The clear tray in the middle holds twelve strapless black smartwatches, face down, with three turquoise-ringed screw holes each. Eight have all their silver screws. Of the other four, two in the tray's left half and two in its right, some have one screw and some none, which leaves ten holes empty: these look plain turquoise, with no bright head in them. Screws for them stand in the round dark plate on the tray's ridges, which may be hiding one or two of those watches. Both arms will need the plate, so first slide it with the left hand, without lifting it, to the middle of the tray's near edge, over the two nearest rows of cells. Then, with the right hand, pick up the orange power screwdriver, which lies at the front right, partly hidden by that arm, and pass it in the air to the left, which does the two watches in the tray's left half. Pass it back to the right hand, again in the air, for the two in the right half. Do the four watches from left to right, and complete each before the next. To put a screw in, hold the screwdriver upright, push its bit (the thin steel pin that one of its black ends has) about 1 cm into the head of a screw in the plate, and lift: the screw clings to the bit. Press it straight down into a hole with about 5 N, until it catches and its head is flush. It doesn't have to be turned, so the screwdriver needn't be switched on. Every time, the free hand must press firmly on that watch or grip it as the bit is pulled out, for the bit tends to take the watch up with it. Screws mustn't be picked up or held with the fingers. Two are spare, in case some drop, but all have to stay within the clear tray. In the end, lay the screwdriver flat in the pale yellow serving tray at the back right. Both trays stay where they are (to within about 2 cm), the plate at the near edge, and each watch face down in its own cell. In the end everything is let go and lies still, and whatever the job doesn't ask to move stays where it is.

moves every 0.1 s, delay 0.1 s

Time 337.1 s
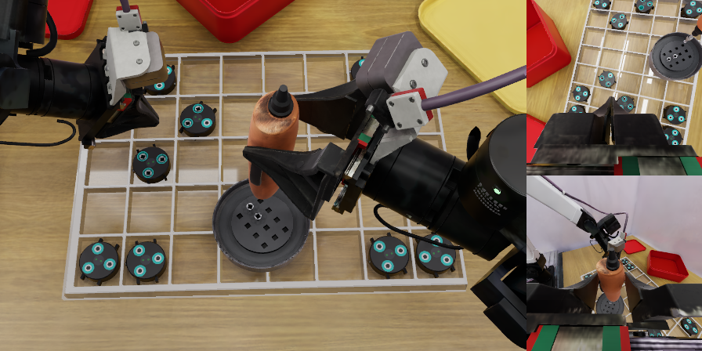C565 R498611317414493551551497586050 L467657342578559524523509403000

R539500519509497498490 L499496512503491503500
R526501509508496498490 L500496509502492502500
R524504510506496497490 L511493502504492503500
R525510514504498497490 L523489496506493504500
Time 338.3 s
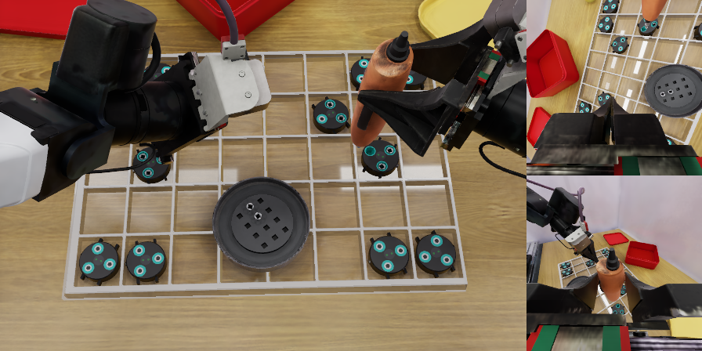C565 R523620335416496554554494584050 L487653339565561545530533411000

R512506516 L532488490511494502500
R508501511 L531487493513491502500
R505496506 L530489496514489503500
R504495505501500500490 L537491494516488505500
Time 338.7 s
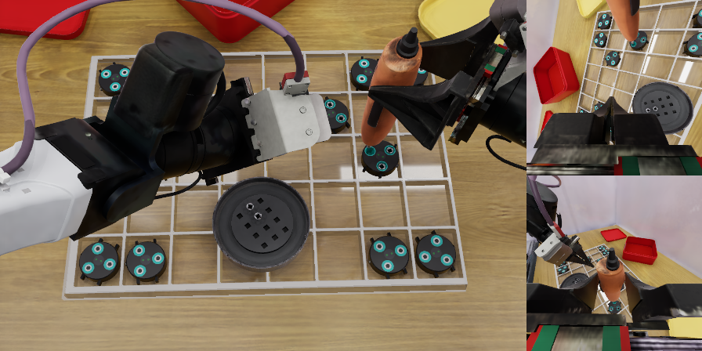C565 R526623338416498555555496584050 L498651334562559552530545415000

R504495506 L544494490515491505500
R504496506 L543491494515490504500
R504497505 L544483500516489501500
R504498505 L534479504514490498500
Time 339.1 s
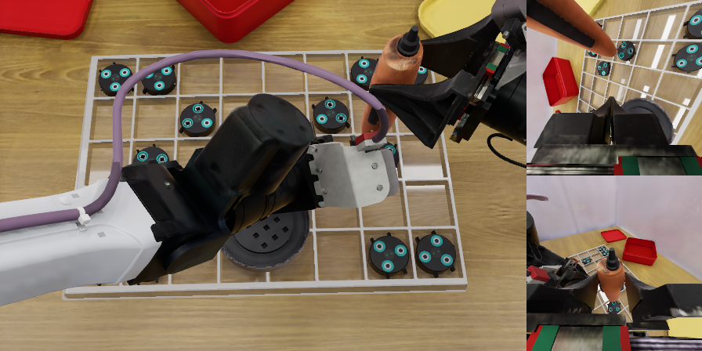C565 R526623338416498555555496584050 L509656328556560558525555420000

R503498505 L535483502514490498500
R503498504 L532488500512491498500
R502499502 L534490499512491498500
L533491496510493498500
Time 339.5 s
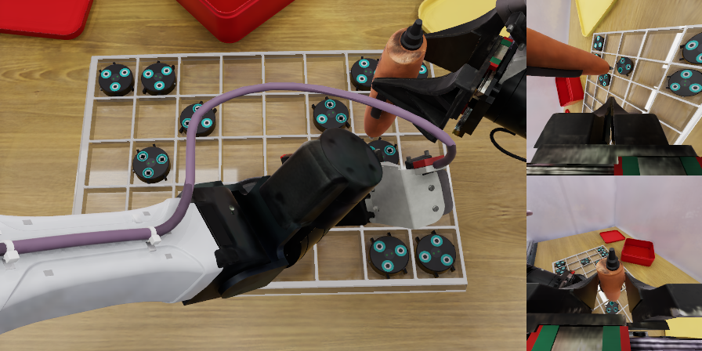C565 R527622339417497555555495583050 L519656327551555566525564427000

R500503499 L524487499509493496500
R500503499 L520485501508493495500
R499502499 L518485500506494495500
L518486499505495495500
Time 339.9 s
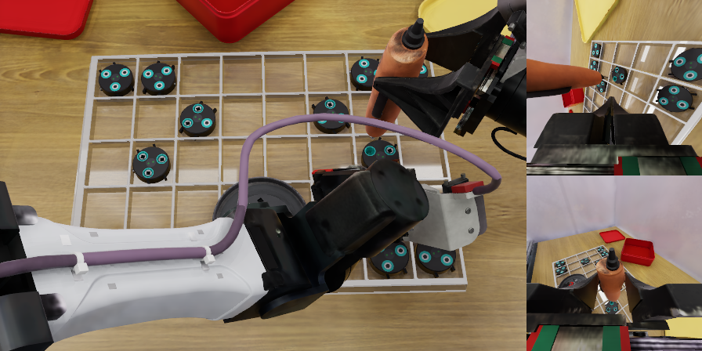C565 R527622339417498555555495583050 L525658325548553570525569432000

L518487497505496495500
L516489497504497495500
L515490497504497495500
L517489497504497495500
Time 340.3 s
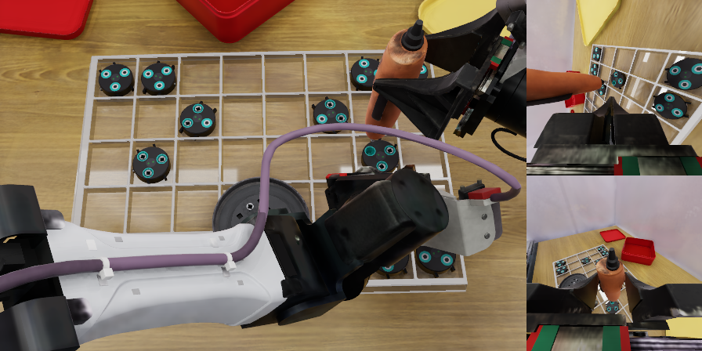C565 R527622339417498555555496583050 L528658325547552572525570433000

L516487497504497494500
L514486497503497494500
L511486498503497494500
L509486499503497494500
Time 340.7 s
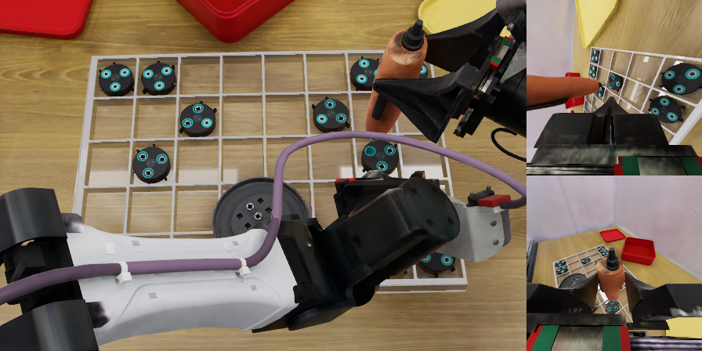C565 R527622339417498555555496583050 L530659324547551572525571434000

L509487499503497494500
L508487499502497495500
L508488499502498495500
L505491500501498496500
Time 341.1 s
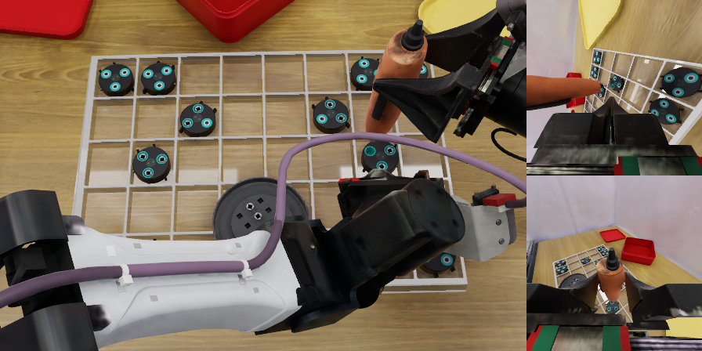C565 R527622339417498555555496583050 L532657324547549573527571435000

L501496500
hold
hold
hold
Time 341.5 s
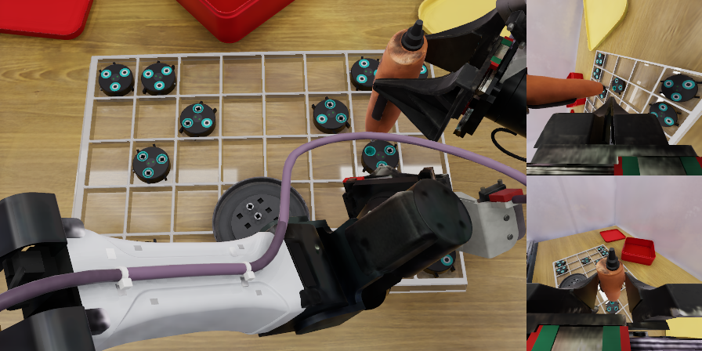C565 R527622339417498555555496583050 L533655324547547575530571436000

hold
R500499501 L508505507500502500500
L515510514501503500500
L517517523
R499499502 L515523528
L503521528500501502500
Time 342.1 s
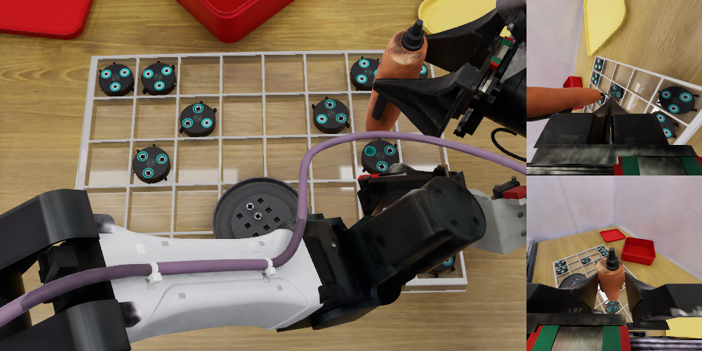C565 R527622339417498555555496583050 L538658326549546574531570436000

L495514527
R500501501 L494505518
R500502501 L498501511
R500505501498500500490 L499502506
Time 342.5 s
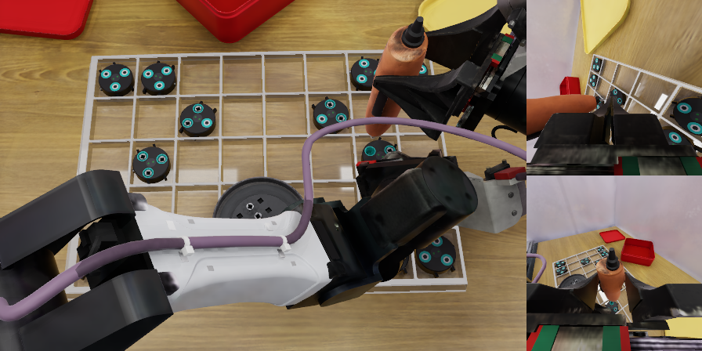C565 R527622340417498555555496583050 L537662332547546575532570437000

R500507501 L499502505500502502500
R499512502496500499490 L498504505500502502500
R499515503495500499490 L498505505499502503500
R499516503495500499490 L497510504499502504500
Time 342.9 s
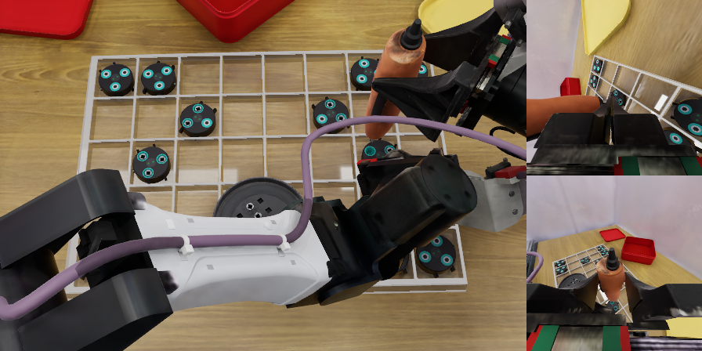C565 R527624340417500555555498583050 L538662332548546575531571436000

R500517503495500499490 L497515503499501504500
R500516502495500499490 L496519501498501505500
R500515502495500499490 L496521500497501505500
R500517501494500499490 L494524498496501506500
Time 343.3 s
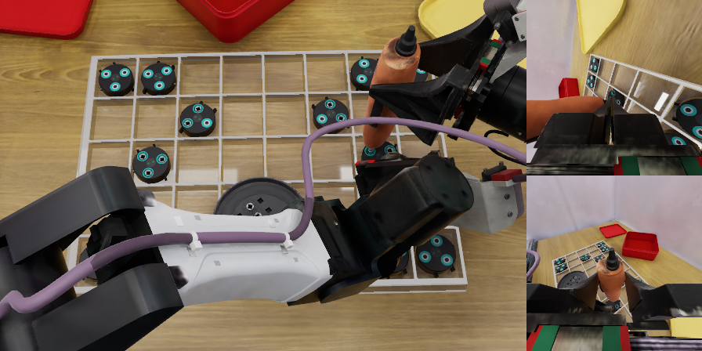C565 R527628341417502555555501583050 L537665333547548574529571436000

R500520500493500499490 L491526497496501507500
R501525496490500498490 L487532494494501509500
R502529493489500498490 L482540491493501511500
R502535490486501497490 L479547490492501513500
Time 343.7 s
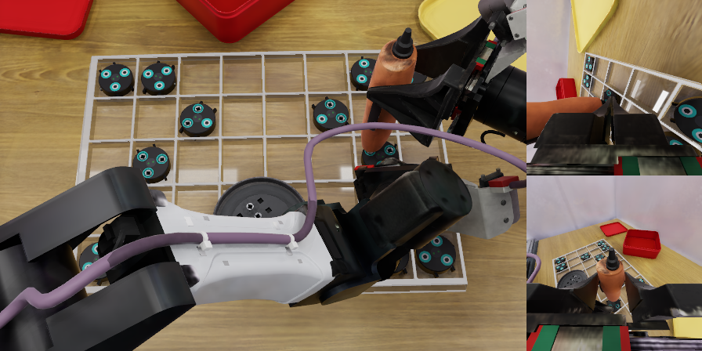C565 R527630342416503555555503584050 L537668333547549573527571435000

R502541488484501497490 L476554488490500514500
R502544486483500497490 L475553488490500515500
R504546486482501497490 L474553487489501515500
R503545487483501497490 L474553486489501515500
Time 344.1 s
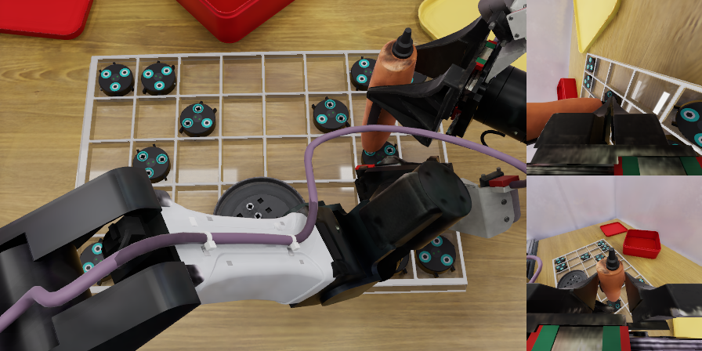C565 R526630342416503555555503584050 L537668333547548574528572436000

R503544487483501497490 L474553486489501515500
R502534489487501497490 L474553486489501515500
R502525492491501498490 L474553486489501516500
R502512494496501499490 L474553485489501516500
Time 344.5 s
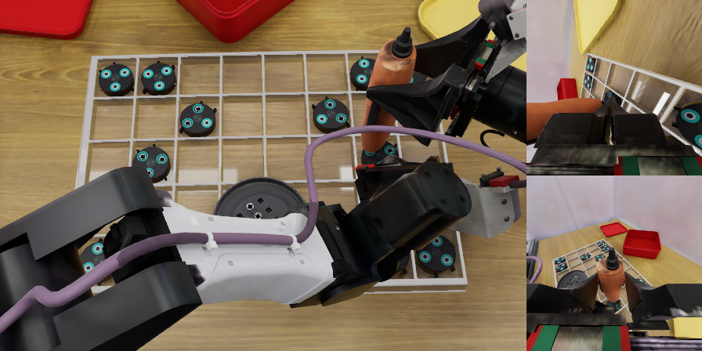C565 R526630342416503555555503584050 L538668333547547575529572436000

R502500498500501499490 L474553485488501516500
R502495497501501500490 L474553485488501516500
R502490496503501500490 L474553485488501516500
R502485495505501500490 L474552485489501515500
R502480494506501500490 L474552486489501515500
R502476493507501501490 L474552486489501515500
R502477493507501501490 L474553485488501516500
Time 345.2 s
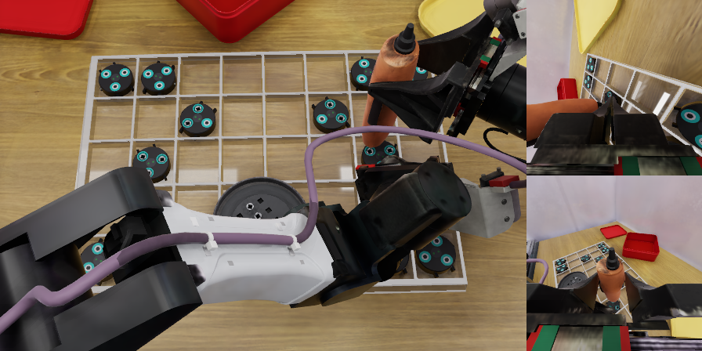C565 R527626341416501555555500584050 L538668333547547575529572436000

R502481493506501500490 L474553485488501516500
R502484494505501500490 L474553485488501516500
R502489495504501500490 L474552485489501515500
R502491496503501500490 L474552486489501515500
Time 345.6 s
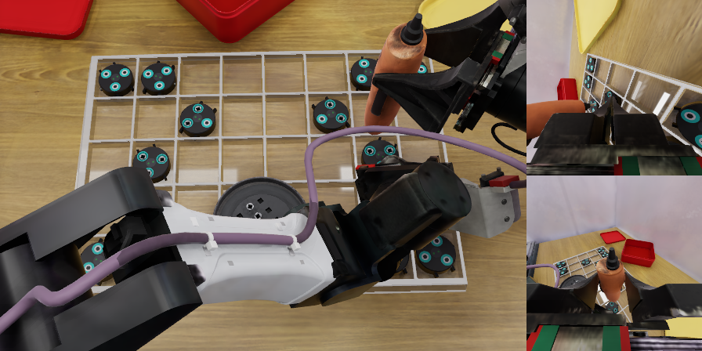C565 R527620340416497555555495584050 L538668333547547575529572436000

R502492496503501500490 L474552486489501515500
R502490495504501500490 L474553485488501516500
R502487494504501500490 L474553485488501516500
R502488495504501500490 L474553485488501516500
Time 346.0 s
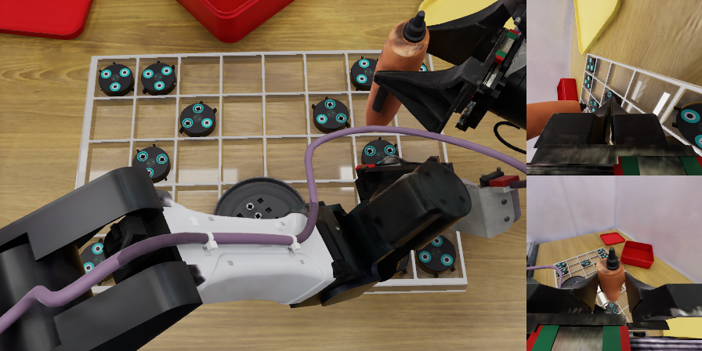C565 R527618339416495554555493583050 L538668333547547575529572436000

R502492496503501500490 L474552485489501515500
R502496497 L474552486489501515500
R502498498 L474552486489501515500
R501498498 L474553485488501516500
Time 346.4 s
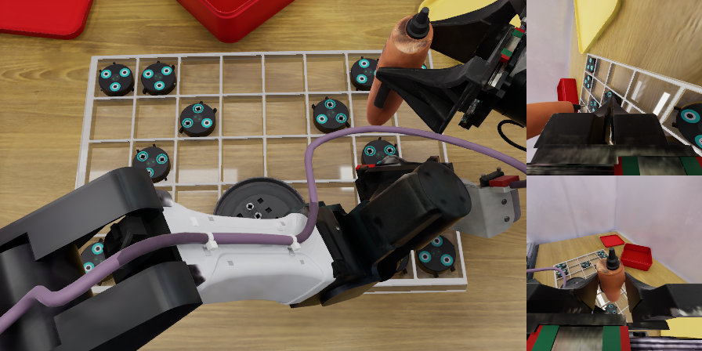C565 R527616339416494554555492583050 L538668333547547575529572436000

R501498498 L474553485488501516500
R501498497 L474553485488501516500
R502499498 L474552485489501515500
R502502499 L474552486489501515500
R501505500 L474552486489501515500
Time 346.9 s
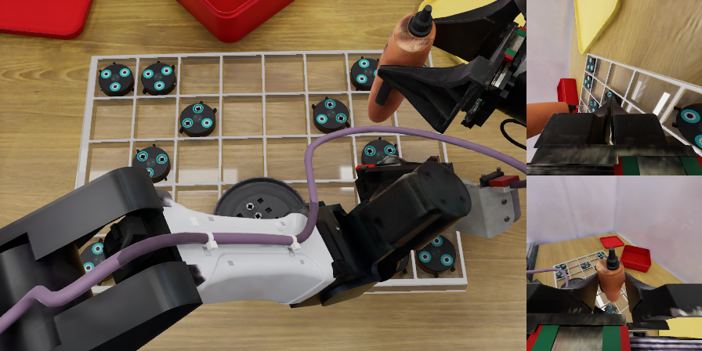C565 R527614338416493554555490583050 L538668333547547575529572436000

R500507500 L474553485488501516500
R500506500 L474553485488501516500
R501506500 L474553485488501516500
R501506501 L474552485489501515500
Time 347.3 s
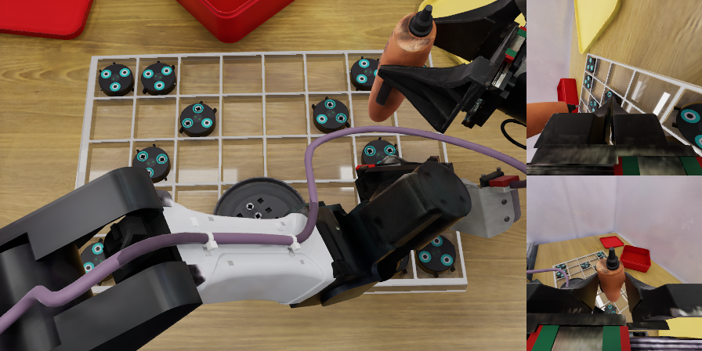C565 R527614338416493554555490583050 L538668333547547575529572436000

R501505500 L474552486489501515500
R500503500 L474552486489501515500
R500502501 L474553485488501516500
L474553485488501516500
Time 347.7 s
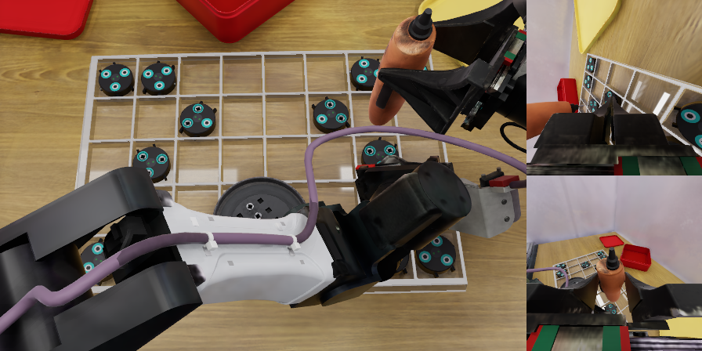C565 R527616338417494555555491583050 L538668333547547575529572436000

L474553485488501516500
L480539490491501512500
L486525494494500508500
L486523494494500508500
R499509498497498498490 L491512497496500505500
R498516496495497496490 L495500499498500502500
R503524496493495490490 L495497499
R507529496492492485490 L495495499
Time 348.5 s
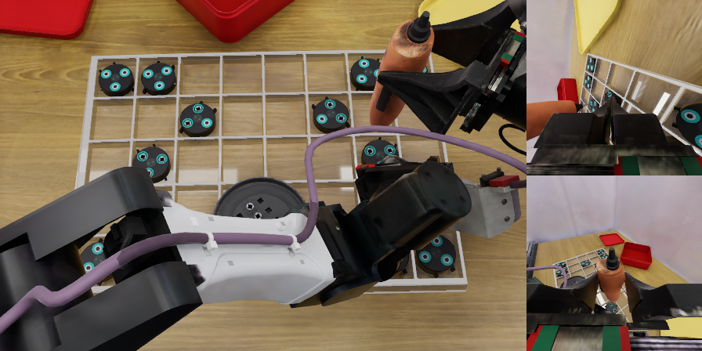C565 R527618338417496555555492583050 L538668334547547575529572437000

R517519502494491479490 L493490498498500502500
R524503509497490477490 L492484496498499502500
R529489515502489475490 L494473491497500502500
R529487513502488475490 L496462486
